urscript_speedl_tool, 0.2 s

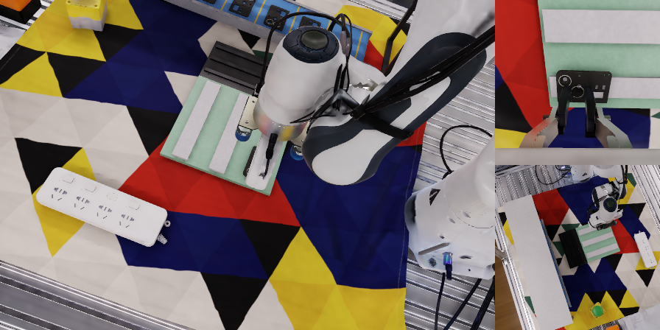R 157 702 381, 0 100 -1, 29 1 96, 15. Camera 743, 16 87 46, 98 -18 0

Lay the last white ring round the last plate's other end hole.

speedl(in_tool([-0.004, -0.030, 0.030, 0.00, 0.00, 0.00]), a=5)
rq_move(223)
